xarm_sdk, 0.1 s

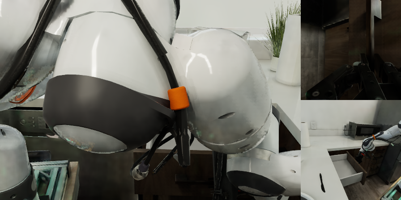R 133 -495 117, 70 29 -65, 70 -12 70, 15. Camera -494 -238 667, 91 -11 -40, -12 -99 0
arm.set_servo_cartesian([133.3, -495.1, 117.0, 133.0, -16.9, 97.6])
arm.set_gripper_position(148)

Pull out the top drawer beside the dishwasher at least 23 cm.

arm.set_servo_cartesian([123.1, -491.6, 119.1, 133.7, -17.2, 97.5])
arm.set_gripper_position(0)
